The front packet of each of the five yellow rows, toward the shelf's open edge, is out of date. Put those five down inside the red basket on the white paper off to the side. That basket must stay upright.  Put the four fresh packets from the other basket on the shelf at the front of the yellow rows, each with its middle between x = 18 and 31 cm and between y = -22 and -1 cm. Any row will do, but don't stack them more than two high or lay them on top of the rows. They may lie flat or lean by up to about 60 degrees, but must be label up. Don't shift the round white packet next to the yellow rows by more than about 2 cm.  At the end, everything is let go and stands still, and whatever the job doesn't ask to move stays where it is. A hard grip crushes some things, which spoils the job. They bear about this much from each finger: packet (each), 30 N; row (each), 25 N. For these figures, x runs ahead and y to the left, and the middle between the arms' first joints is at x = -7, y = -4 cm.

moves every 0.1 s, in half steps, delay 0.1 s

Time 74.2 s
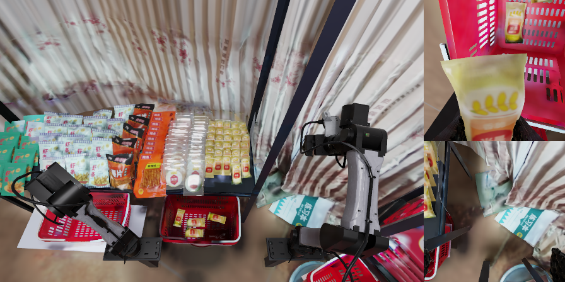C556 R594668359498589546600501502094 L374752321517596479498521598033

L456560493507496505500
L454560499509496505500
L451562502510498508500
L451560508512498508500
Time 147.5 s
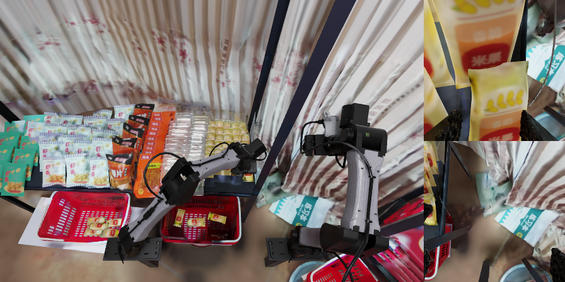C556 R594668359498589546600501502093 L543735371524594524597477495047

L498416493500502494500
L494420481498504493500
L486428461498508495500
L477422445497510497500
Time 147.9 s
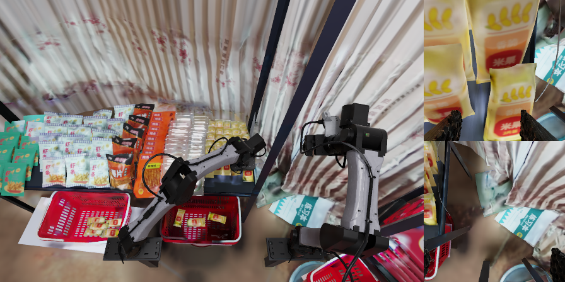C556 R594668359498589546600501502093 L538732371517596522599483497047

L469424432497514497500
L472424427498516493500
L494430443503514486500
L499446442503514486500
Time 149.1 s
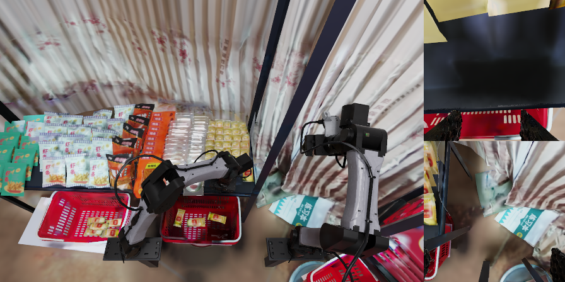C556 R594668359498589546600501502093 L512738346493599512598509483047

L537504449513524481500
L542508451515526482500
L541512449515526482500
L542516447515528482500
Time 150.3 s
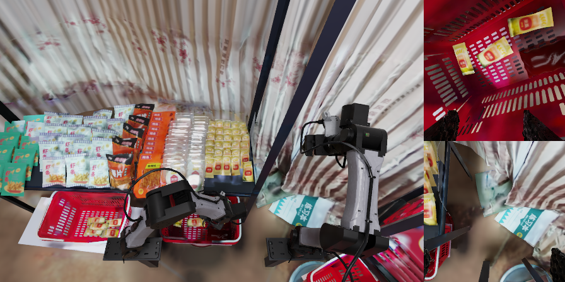C556 R594668359498589546600501502093 L500762323480594527582531452051

L517556487508506482500
L517558493508502477500
L510564495507500479500
L504568501507494479500
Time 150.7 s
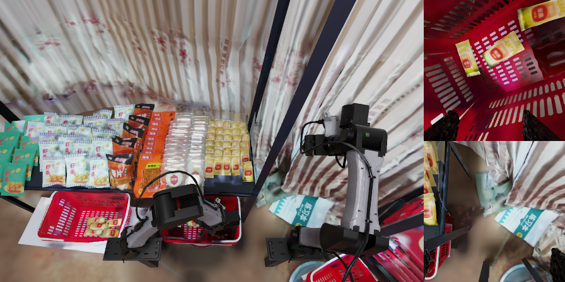C556 R594668359498589546600501502093 L493772322476592531579537451051

L504566508510490476500
L506558513511488474500
L502558520512482470505
L502556524513478469505
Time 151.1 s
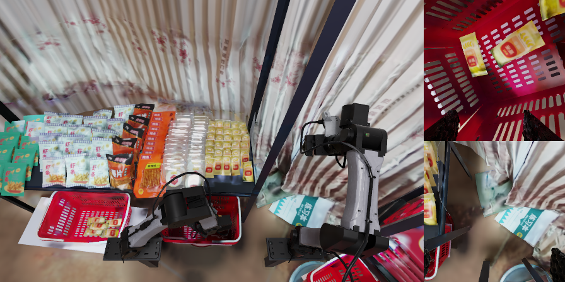C556 R594668359498589546600501502093 L484783324473590534580541455054

L507550523513478469500
L503550527514476467500
L503550528516476465500
L506542525516478467500
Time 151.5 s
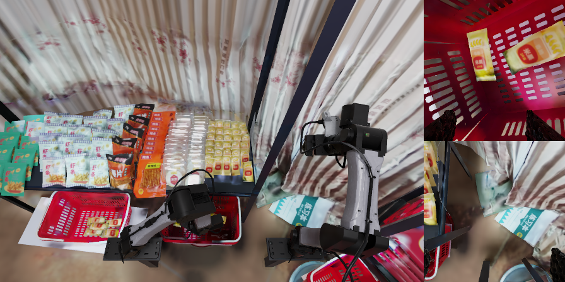C556 R594668359498589546600501502093 L476792327471589535584541466056

L505542527516476467500
L505542529518474466500
L510536527518476466500
L507534523517478468500
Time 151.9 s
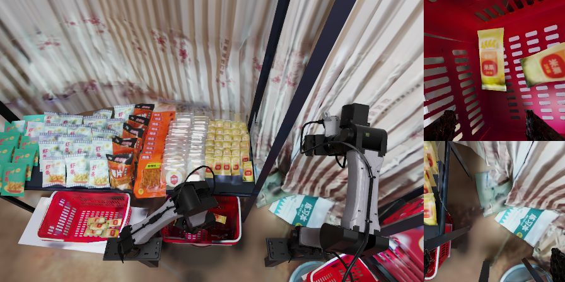C556 R594668359498589546600501502093 L467799330469588536589541478056

L517528525517482468500
L519526526516482467500
L519522524515484469500
L530512519512488470500
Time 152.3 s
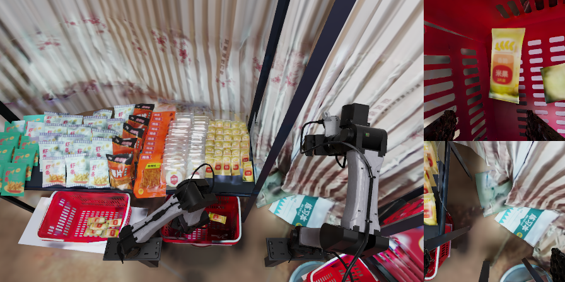C556 R594668359498589546600501502093 L462804332468587538591539487056

L535510516512492472500
L537510515511494474500
L533512514510494476500
L531512513508494475500
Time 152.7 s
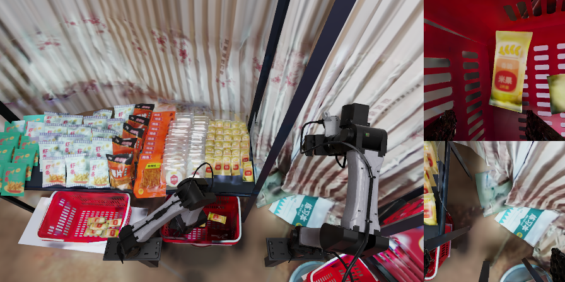C556 R594668359498589546600501502093 L460807332469587539592538489056

L535512516508494475500
L538512518508496475500
L541510516508496475500
L540504514508498477500
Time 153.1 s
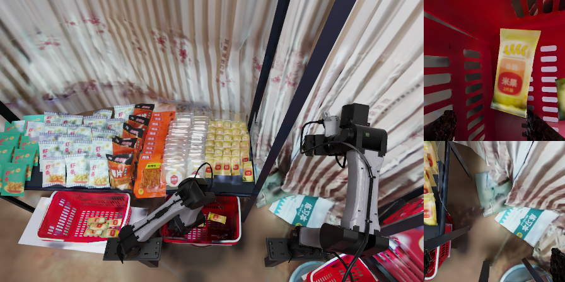C556 R594668359498589546600501502093 L459809333470587539593536492056

L540500514507498479500
L540498512507498481500
L540498512507498481500
L540498512507498481500
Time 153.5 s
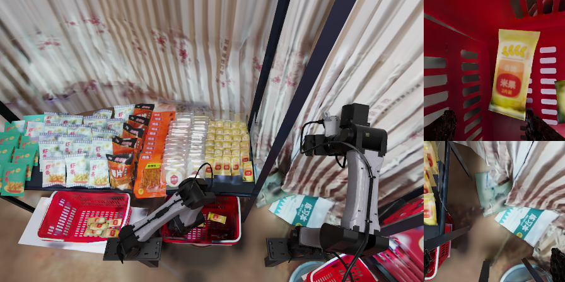C556 R594668359498589546600501502093 L460809333470587540593535492056

L538498511505498480500
L535498510504500482500
L530498506503500486500
L523498502499500489500
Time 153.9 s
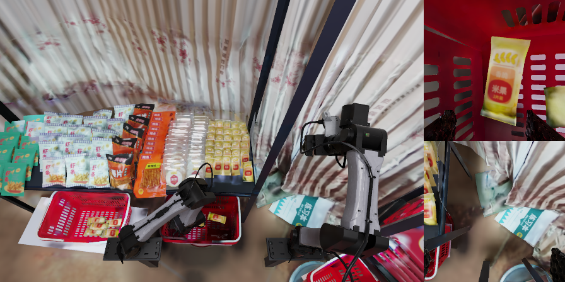C556 R594668359498589546600501502093 L462810335474587542595531494056

L513498498498500493500
L510496497
L507496498
L504494499
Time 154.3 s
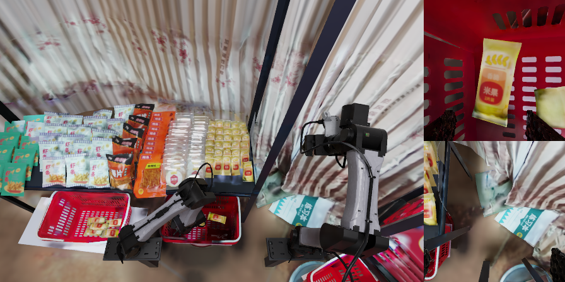C556 R594668359498589546600501502093 L464810335477588541596528494056

L502496501
hold
hold
hold
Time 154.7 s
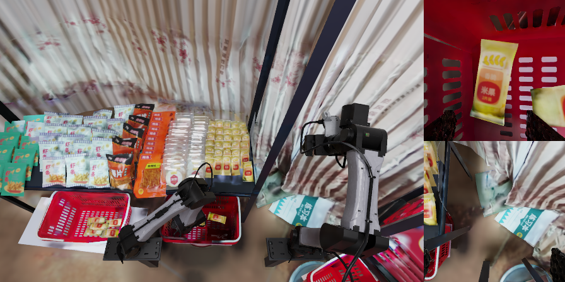C556 R594668359498589546600501502093 L464809335478588542596527494056

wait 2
L491520501
L487536502499498502500
L485542501
L479550499499496504500
L477546500
L478542503
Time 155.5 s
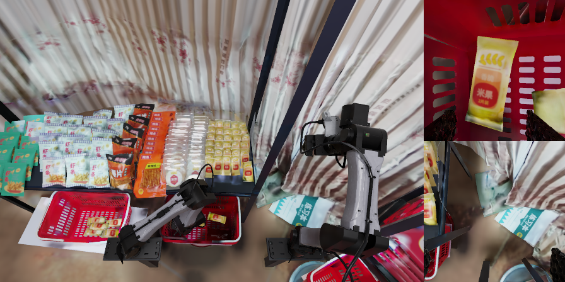C556 R594668359498589546600501502093 L464814335477588542596527495056

L482534502
L484530503499500502495
L484530503499500502495
L482532502499500504494
